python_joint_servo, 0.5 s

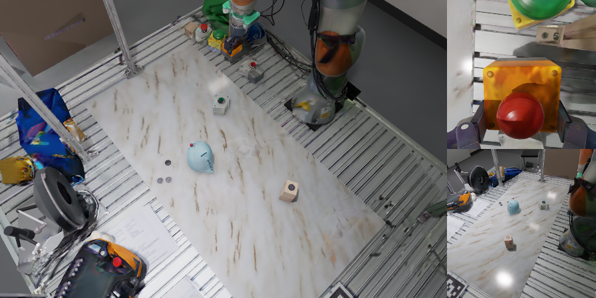R joints -77 19 1 -117 -2 39 9, 97 -429 87, 1 -9 -100, -99 -12 0, 71. Camera 842 320 1121, -31 -33 -89, -76 65 2
arm.servo_j([-1.344, 0.329, 0.010, -2.045, -0.035, 0.672, 0.164])
arm.gripper.move(0.071)

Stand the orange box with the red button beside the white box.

arm.servo_j([-1.265, 0.351, 0.022, -2.024, -0.046, 0.668, 0.166])
arm.gripper.move(0.031)
